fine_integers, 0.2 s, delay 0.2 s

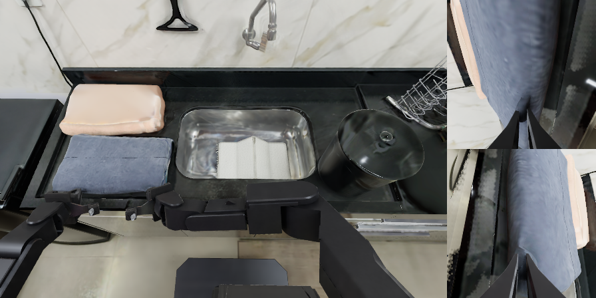R 346 280 230, 51 66 -56, 72 3 69, 9. L 339 507 241, 76 8 -64, -64 2 -76, 9. Camera 132 35 931, 47 2 -88, 2 -100 -1
34599,28008,22955,16015,22306,14620,910,33865,50731,24086,-16879,16630,-7003,881

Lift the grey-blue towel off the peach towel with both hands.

33516,28798,22918,15969,22469,14738,0,32715,51625,22797,-17175,16698,-6526,0
